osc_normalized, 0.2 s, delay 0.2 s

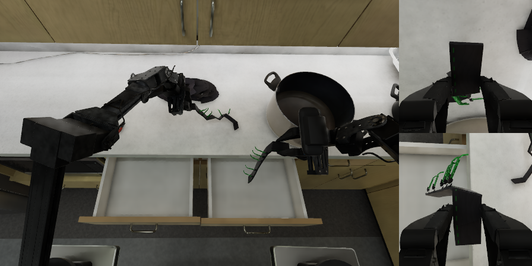R 315 -224 281, 23 49 -84, 97 -2 25, 27. L 548 31 133, 14 -33 -93, 99 -1 15, 27. Camera 97 -4 766, 46 -1 -89, 1 -100 1

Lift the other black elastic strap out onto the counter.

[0.011, 0.089, 0.012, 0.000, 0.000, 0.000, 0.61, -0.005, 0.126, -0.135, 0.036, 0.054, -0.001, 0.59]
